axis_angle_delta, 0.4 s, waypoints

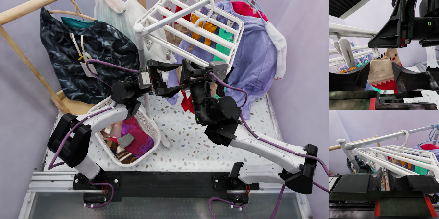R 277 -63 469, 92 18 35, 25 -95 -19, 16. L 276 -46 404, 1 -87 50, -91 -21 -35, 68. Camera -165 16 957, 49 -1 -87, 0 -100 1

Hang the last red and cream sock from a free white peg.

right rotation: -0.81 0.43 -0.41 0.8; gripper: 0.0
left position: 0.3 -0.2 1.5; rotation: 0.03 0.76 0.65 0.7; gripper: 5.8
